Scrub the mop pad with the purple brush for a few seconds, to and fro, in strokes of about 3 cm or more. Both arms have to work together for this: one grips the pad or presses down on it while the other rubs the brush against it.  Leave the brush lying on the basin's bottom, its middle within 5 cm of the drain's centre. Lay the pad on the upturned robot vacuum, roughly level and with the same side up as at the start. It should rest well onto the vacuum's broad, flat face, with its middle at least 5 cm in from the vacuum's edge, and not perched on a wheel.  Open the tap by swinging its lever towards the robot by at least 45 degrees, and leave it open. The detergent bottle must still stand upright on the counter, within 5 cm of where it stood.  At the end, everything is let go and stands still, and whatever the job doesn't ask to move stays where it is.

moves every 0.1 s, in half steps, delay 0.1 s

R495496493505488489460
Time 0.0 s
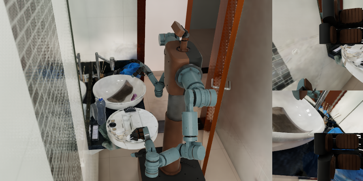C535 R491785727421560488515499401145e570782733 L492784518406533488488501599146e561771496

R491494491510478479460
R486488484516464468468
R482484478521454456475e533480580
R481480476521448454495e529474584
R481482476521448452500
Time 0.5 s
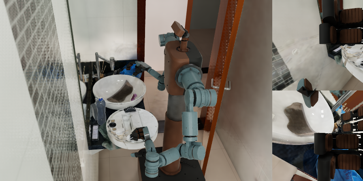C535 R488783721449583477546504411072e573779746 L492784518406533488488501599146e561771496

R479480476519448454500
R479478476519448454500
R479478476519450458500
R481480474514454461500
R487492470510454465500
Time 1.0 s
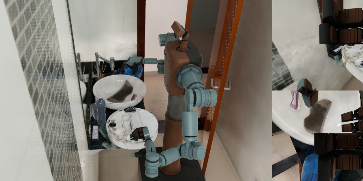C535 R483780714503599486582489443073e569774761 L492784518406533488488501599146e561771496

R492502465503452468500
R497516470501452472500
R501522470499452476500
R505526476499454476500
R505526476499456476500
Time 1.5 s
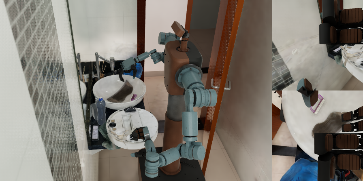C535 R484785703536593499592464485074e553769770 L492784518406533488488501599146e561771496

R503526476500458478500
R501524476498458478500
R500524478498460478500
R500524478498462480500
R500522478498464482500
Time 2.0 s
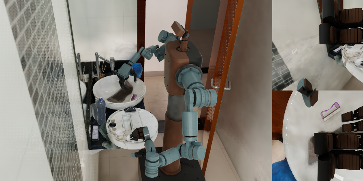C535 R487794696554583517580444522074e539757780 L492784518406533488488501599146e561771496

R498518480498468482500
R498512482500474486500
R498508484499480490500e443440504
R500512484499484490500e436408513
R492516497501488494500
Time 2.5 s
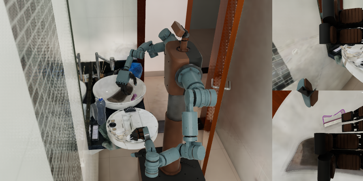C535 R488800690559575532561434543074e524746779 L492784518406533488488501599146e561771496

R489528495500492498500
R484540496502496500500
R487544493
R487540493e476492479
R493526493e483494486
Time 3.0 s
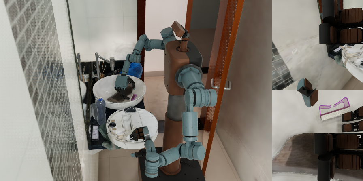C535 R485811688559573535558432545074e513733776 L492784518406533488488501599146e561771496

R494514497
R496504498
hold
R498496500
R498496500
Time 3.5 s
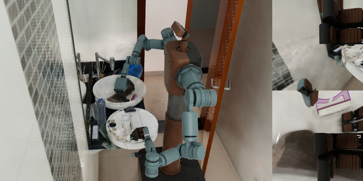C535 R485813688558573536558432545074e511733775 L492784518406533488488501599146e561771496

R498496500
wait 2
R500500500
R500504500
R500506500
R498504500e492490495
R498504500e490488495
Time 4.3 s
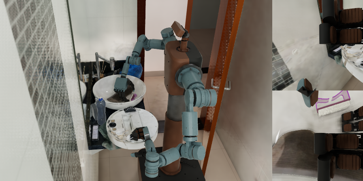C535 R484813688558573535558432545074e511733775 L492784518406533488488501599146e561771496

R500500500
R500500500
hold
hold
hold
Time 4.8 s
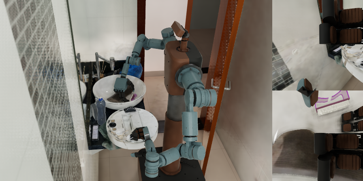C535 R484814688558574535558433545073e510732774 L492784518406533488488501599146e561771496

hold
R489502495499502506500
R479506490499504510500
R474508495503512512500
R470506503507518513500
R467506508505524511500
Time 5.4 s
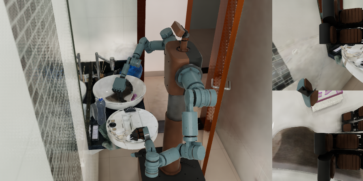C535 R479815687555577532566436540073e515740774 L492784518406533488488501599146e561771496

R467504510505528511500
R468506513506530515500
R470506513508532517500
R477506508508538517500
R482506502506542519500
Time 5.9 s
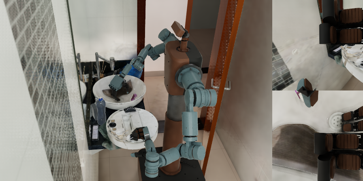C535 R469816690552583520584446509073e526756770 L492784518406533488488501599146e561771496

R484506498504550519500
R484504496502560516500
R484502500504558515500
R485500508506554515500
R490498519511530509500
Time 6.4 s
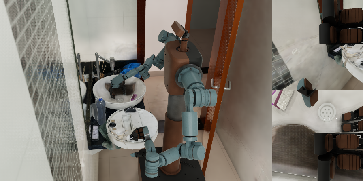C535 R463815692541591498584461462073e533771757 L492784518406533488488501599146e561771496

R497498526516508504500
R499494532516502502500
R500494536518500500500
R501494530516500498500
R501494526512502497500
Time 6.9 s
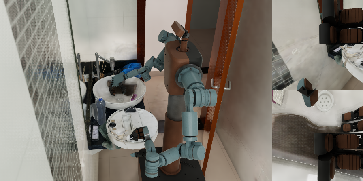C535 R464814697540591509583467455073e533772753 L492784518406533488488501599146e561771496

R501496512506500499500
R501500506
hold
hold
hold
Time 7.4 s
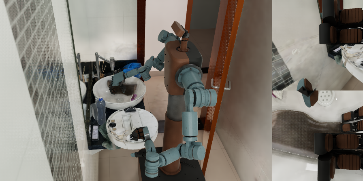C535 R464814700541590512583469454072e532772753 L492784518406533488488501599146e561771496

hold
R499498508506500501500
R498494516510500503500
R498496514508500503500
R498498514508500501500
R499498508
R500500504
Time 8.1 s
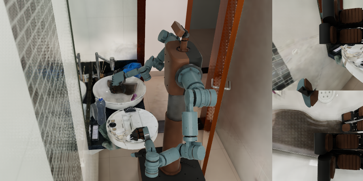C535 R464813701540590517583472453072e531771753 L492784518406533488488501599146e561771496

R500500504
R500500504
R500500504
R500500504
R500500504
R500500504
R499498512506500499500
R498494522512500499500
R499492526518500502500
R501492528522500502500
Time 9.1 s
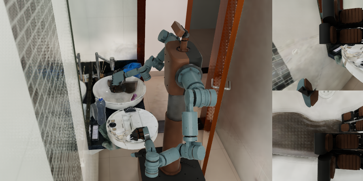C535 R464813704540589522583475451070e531771753 L492784518406533488488501599146e561771496

R500494518516500500500
R499498510508500499500
R499500506
hold
hold
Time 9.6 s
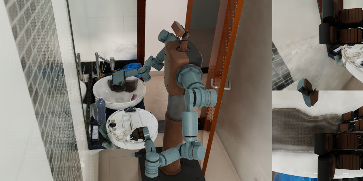C535 R464812707540586531584480449069e529771752 L492784518406533488488501599146e561771496

hold
R502488498
R503476492
R504464486498496502500
R504456482496492504500
R503460488487478509500
R502466496480464514500
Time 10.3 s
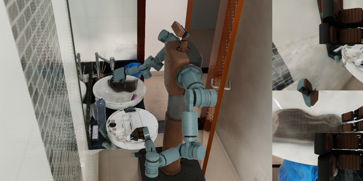C535 R464802704533589531589481458074e530767757 L492784518406533488488501599146e561771496

R505474513486456515500
R504480517492450517500
R504484521500446514500
R502486522509446511500
R498486522513446507540
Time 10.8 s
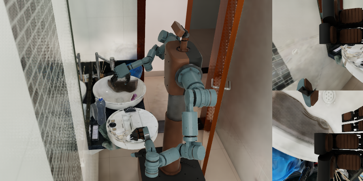C535 R466797705508594533600491501074e539755780 L492784518406533488488501599146e561771496

R497492524520446504540
R491496525520448500522
R489504525521450494507
R487504525521454488500
R487504523522458486500
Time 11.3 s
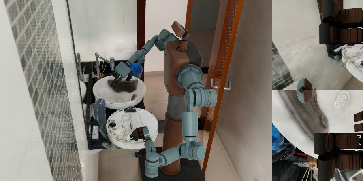C535 R466798710489587548583482552117e537737790 L492784518406533488488501599146e561771496

R483500524524464483500
R484502520524468479500
R480498520522472478500
R489504513521476474500
R489504509516482482500
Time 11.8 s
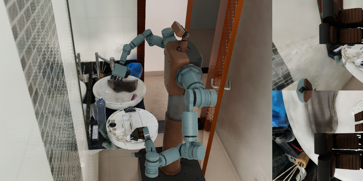C535 R464799716491578562561455566118e521725786 L492784518406533488488501599146e561771496

R492502503511488487500
R496500502507496493500
R496498498
Re502514498
Re502514498
